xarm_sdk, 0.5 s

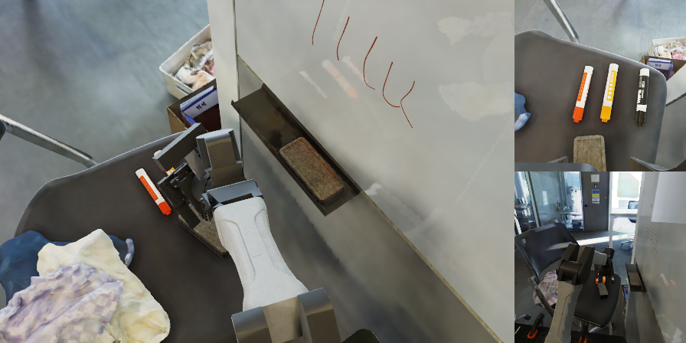R 516 -126 67, 70 13 -70, 20 -98 2, 69. Camera 150 1 829, 40 -28 -87, -57 -82 0
arm.set_servo_cartesian([516.1, -126.3, 67.4, 178.7, -45.2, 12.5])
arm.set_gripper_position(790)

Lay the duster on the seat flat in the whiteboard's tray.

arm.set_servo_cartesian([471.5, -127.5, 58.7, 179.1, -43.7, 15.5])
arm.set_gripper_position(839)
